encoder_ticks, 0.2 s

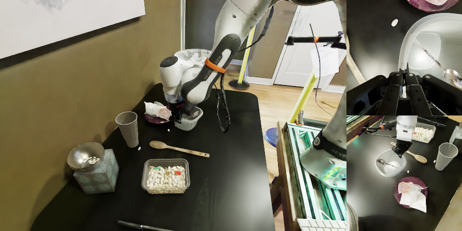R joints -7 33 3 -115 -27 144 28, 590 -68 97, -3 -22 -97, -17 -96 22, 4. Camera 350 561 641, 32 -73 -60, -93 -38 -4
1972,2424,2082,740,1740,3691,2361,4

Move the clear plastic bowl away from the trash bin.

1995,2425,2078,734,1732,3682,2393,0
